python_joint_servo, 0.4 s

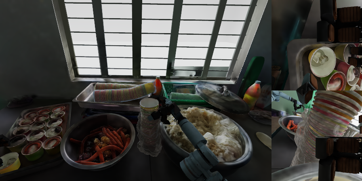R joints 128 -112 63 69 -49 -26 -80, 559 -77 243, -11 88 -46, -97 2 25, 125, tips -78 -49 122, -116 -189 105, -92 -203 99, -14 -81 61, 5 -92 53. L joints -83 -85 -161 113 -74 -58 -125, 424 602 100, 1 -11 -99, 79 61 -6, 99, tips -79 62 116, -97 171 112, -74 186 108, -12 82 61, 8 91 52. Torso joints 82. Base. Camera 50 -1 617, 90 0 -44, 0 -100 0
right.servo_j([2.232, -1.948, 1.094, 1.200, -0.864, -0.460, -1.399])
right.gripper.move(0.125)
right.move_thumb(-0.078, -0.049, 0.122)
right.move_index(-0.116, -0.189, 0.105)
right.move_middle(-0.092, -0.203, 0.099)
right.move_ring(-0.014, -0.081, 0.061)
right.move_little(0.005, -0.092, 0.053)
left.servo_j([-1.457, -1.478, -2.808, 1.974, -1.291, -1.018, -2.174])
left.gripper.move(0.099)
left.move_thumb(-0.079, 0.062, 0.116)
left.move_index(-0.097, 0.171, 0.112)
left.move_middle(-0.074, 0.186, 0.108)
left.move_ring(-0.012, 0.082, 0.061)
left.move_little(0.008, 0.091, 0.052)
torso.move(0.082)
base.move(0.000, 0.000, 0.000)

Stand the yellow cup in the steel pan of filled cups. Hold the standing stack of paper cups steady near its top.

right.servo_j([2.231, -1.916, 1.077, 1.235, -0.803, -0.473, -1.426])
right.gripper.move(0.128)
right.move_index(-0.115, -0.189, 0.105)
right.move_middle(-0.091, -0.203, 0.100)
right.move_ring(-0.014, -0.081, 0.062)
left.servo_j([-1.460, -1.473, -2.811, 1.978, -1.285, -1.021, -2.180])
left.gripper.move(0.101)
left.move_index(-0.097, 0.170, 0.112)
left.move_middle(-0.074, 0.185, 0.108)
left.move_little(0.008, 0.092, 0.053)
